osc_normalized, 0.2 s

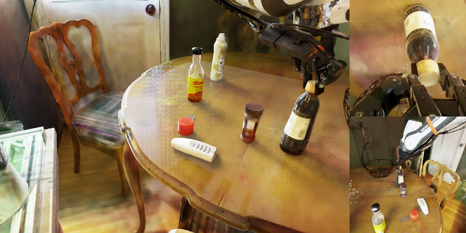R 741 -53 201, 33 -1 -94, 2 100 0, 33. Camera 224 -419 456, 32 78 -55, 93 -37 1

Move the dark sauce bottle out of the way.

[0.001, -0.004, -0.001, 0.000, 0.000, 0.000, 1.00]
